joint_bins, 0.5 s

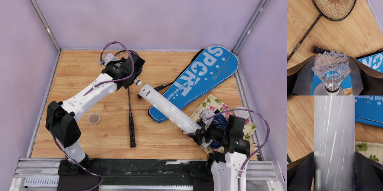R joints -15 27 25 -53 -57 -50, 154 -218 132, 54 72 -45, 80 -60 -1, 64. L joints -40 98 93 -51 -36 -84, 385 85 229, 72 18 -67, 62 -61 49, 55. Camera -162 14 982, 50 0 -86, 1 -100 1

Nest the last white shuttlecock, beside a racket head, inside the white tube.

128 128 128 128 128 128 126 128 127 127 129 129 129 127
